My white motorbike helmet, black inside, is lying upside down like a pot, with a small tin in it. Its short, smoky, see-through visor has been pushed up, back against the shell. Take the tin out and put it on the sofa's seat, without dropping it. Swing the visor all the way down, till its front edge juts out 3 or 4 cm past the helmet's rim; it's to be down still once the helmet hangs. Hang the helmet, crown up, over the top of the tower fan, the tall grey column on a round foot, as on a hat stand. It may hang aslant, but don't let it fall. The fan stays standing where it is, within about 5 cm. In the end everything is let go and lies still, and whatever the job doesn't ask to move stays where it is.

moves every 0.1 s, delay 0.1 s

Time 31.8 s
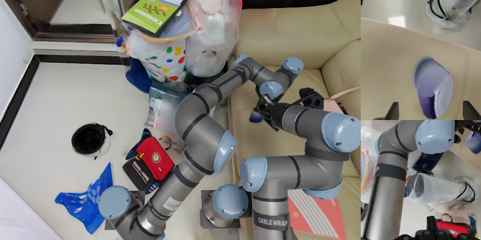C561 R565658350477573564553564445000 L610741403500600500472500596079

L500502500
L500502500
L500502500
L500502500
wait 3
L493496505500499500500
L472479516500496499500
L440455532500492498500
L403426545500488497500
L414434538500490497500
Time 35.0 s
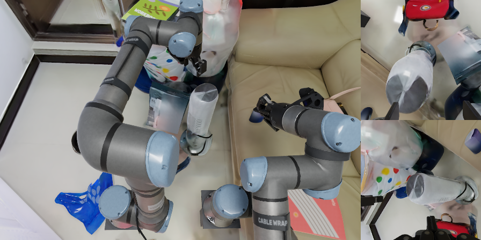C561 R565658350477573564553564445000 L513686414508600503435503576079

hold
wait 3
L499503503
L493511511500498500500
L484524522500496500500
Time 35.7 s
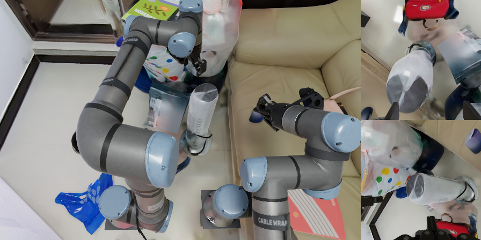C561 R565658350477573564553564445000 L513686414508600504435503576079

L471541536500494499500
L457558548500492499500
L442575558501490498500
L426591564501488498500
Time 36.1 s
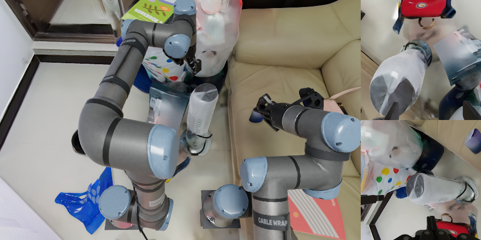C561 R565658350477573564553564445000 L506696423509599505431503573079

L439575550501490499500
L426586550501488498500
L413597548501487498500
L427580537501489499500
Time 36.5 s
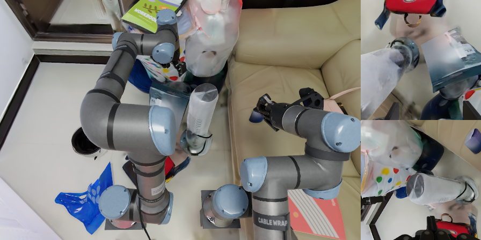C561 R565658350477573564553564445000 L491713435510599507425503567079

L411594535502487498500
L397606528502485498500
L415587520502488499500
L400600513502486498500
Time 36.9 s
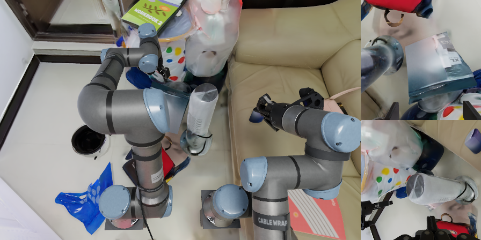C561 R565658350477573564553564445000 L467739446510599510418503557079

L426574506501490499500
L411588498502488499500
L397601487502485499500
L415583486502488499500
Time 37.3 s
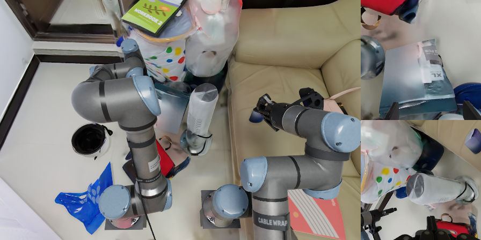C561 R565658350477573564553564445000 L446759447510599513413503549079

L405594474503485499500
L431569477502489499500
L421579465502487499500
L415586453503485499500
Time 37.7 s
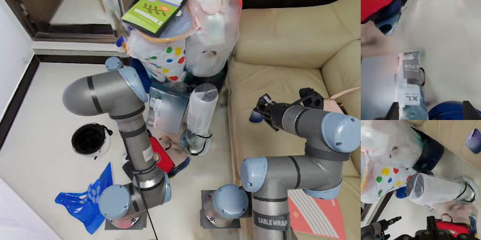C561 R565658350477573564553564445000 L425779442509598516408502539079

L431570459502488499500
L428575447503486499500
L430575438503485499500
L430577428503484500500
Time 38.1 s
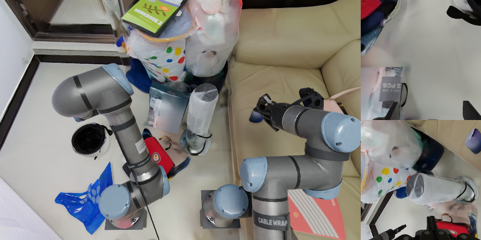C561 R565658350477573564553564445000 L409795433508598519404502529079

L434575421503484500500
L442568420503484500500
L452559423503485500500
L463549429503487500500
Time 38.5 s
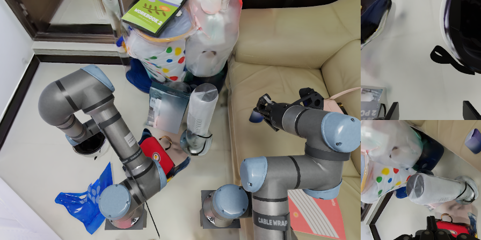C561 R565658350477573564553564445000 L392812416505597523401502516079

L472539439502489500500
L481529450502491500500
L488521464501493500500
L493513477500496500500
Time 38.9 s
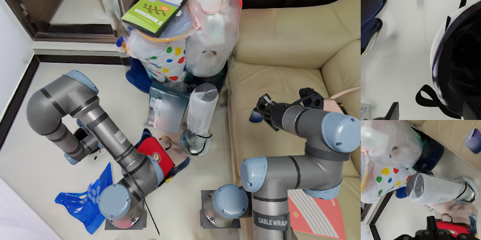C561 R565658350477573564553564445000 L384822401503597526400501507079

L497508486
L499505493
L500503496
L500503497
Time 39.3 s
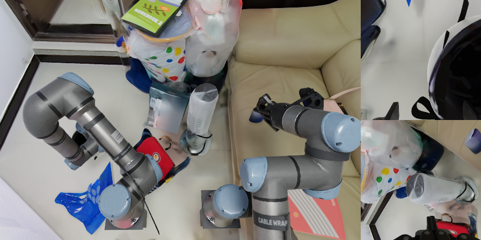C561 R565658350477573564553564445000 L383824397502597526400501504079

L500502498
L500502498
hold
hold
hold
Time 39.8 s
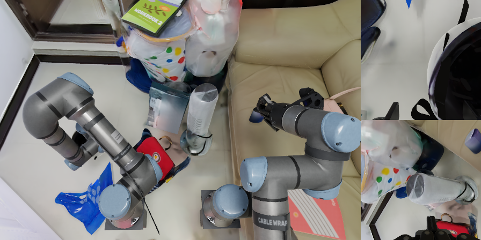C561 R565658350477573564553564445000 L383825396502597525400501504079

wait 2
L500505502500500500470
L500511503500500500470
L499517504501501500470
L499520505
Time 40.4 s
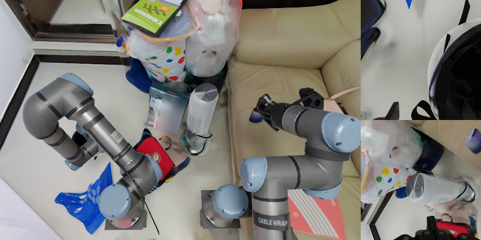C561 R565658350477573564553564445000 L383826396502597525400501504072

L499516504501501500485
L500516504
L500515503
L500515503
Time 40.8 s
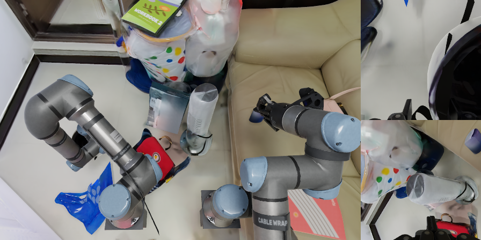C561 R565658350477573564553564445000 L383831397502597526400501504049

L500515503
L500514502
L500513502
L500511502
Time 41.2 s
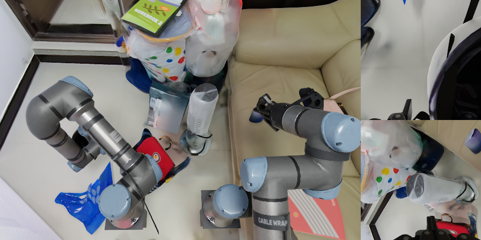C561 R565658350477573564553564445000 L383834397502597526400501505049

L500510502
L500509502
L500509501
L500508501
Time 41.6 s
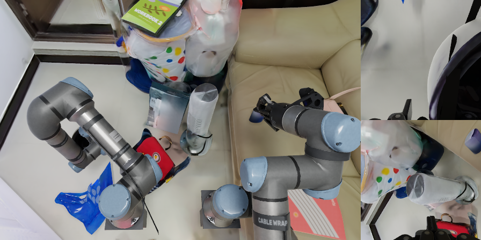C561 R565658350477573564553564445000 L383837397502597526400501505049

L500508501
L500507501
L500506501
L500505501
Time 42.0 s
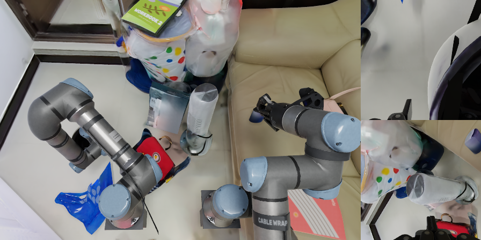C561 R565658350477573564553564445000 L383839397502597526400501505049

L500505501
L500504501
L500504501
L499504501
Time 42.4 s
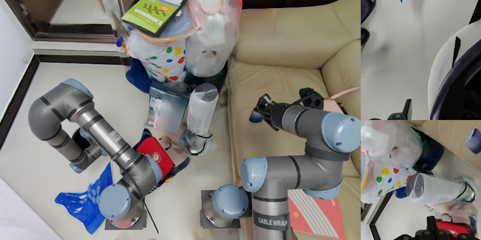C561 R565658350477573564553564445000 L383840397502597526400501505049

L499504501
L499504501
L500504501
L500504501
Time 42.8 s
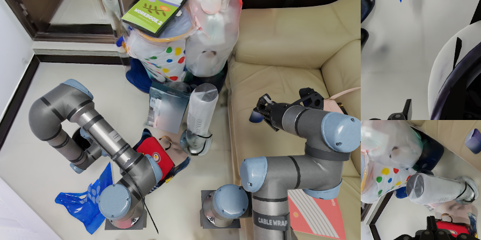C561 R565658350477573564553564445000 L383841397502597526400501505049

L500504501
L500504501
L500503501
L500502501500501500460
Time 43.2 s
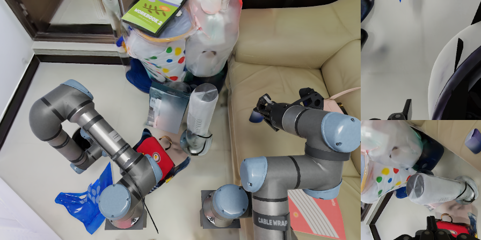C561 R565658350477573564553564445000 L383842397502597526400501505049

L500501501500501500460
L499500501500500500460
L500500501
L500500501500500500465
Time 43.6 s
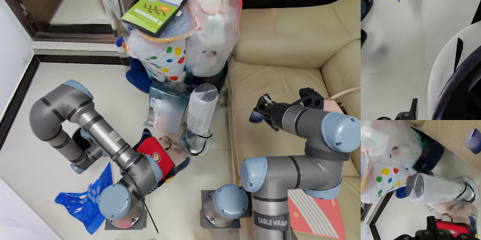C561 R565658350477573564553564445000 L383843398502597526400501505020

L500500501500500500479
L500500501500500500490
L500500500500500500490
L500500500500500500492
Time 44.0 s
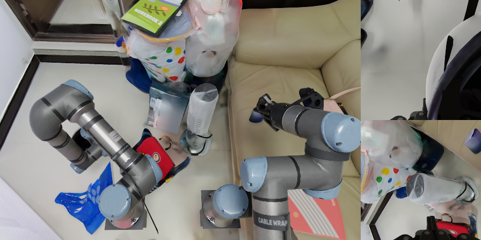C561 R565658350477573564553564445000 L383843398503597526400501505008

L500500500500500500492
L500500500500500500492
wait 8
L501498501
L505494505502499498492
L511486512504498495492
L519476520507497491492
L526463529510496487492
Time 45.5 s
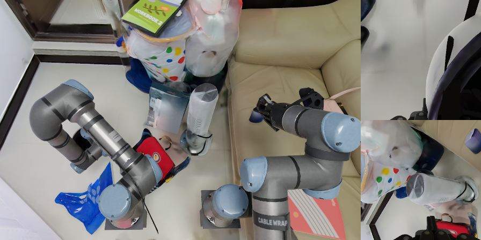C561 R565658350477573564553564445000 L385841399505596527400504504008

L534451536513494483492
L542438543516493479492
L550425547517492475492
L557411549519491471492
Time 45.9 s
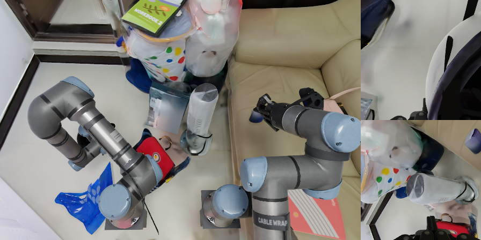C561 R565658350477573564553564445000 L392832407516592537401516501008

L563398550520491467492
L550417538515493474492
L553408536515493471492
L556396534516493468492
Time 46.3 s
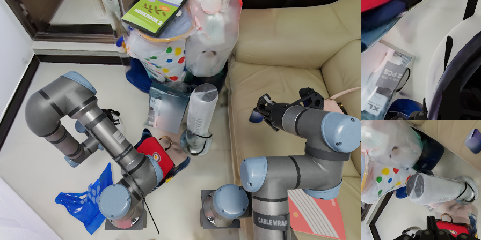C561 R565658350477573564553564445000 L406811418534579551408540498008

L563378533517493462492
L551399525514495469492
L553387522514495466492
L554377517514496463492
